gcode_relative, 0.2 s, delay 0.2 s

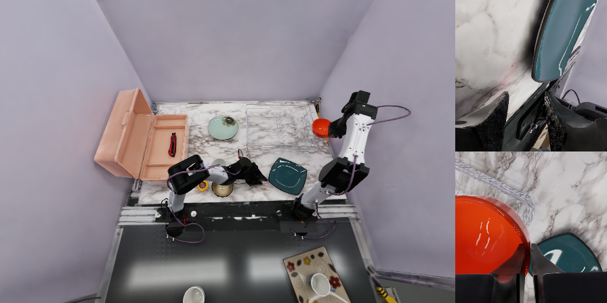R 323 -461 240, 29 -30 -91, -91 -37 -17, 6. L 169 -144 40, 21 -81 -55, 15 -53 83, 39. Camera -167 41 950, 49 0 -87, -1 -100 0

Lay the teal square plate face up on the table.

T1 G91 G1 X0.0 Y0.0 Z0.0 A0.0 B0.0 C0.0 S0.0
T2 G91 G1 X0.1 Y-0.5 Z-0.5 A0.0 B0.0 C0.0 S40.0
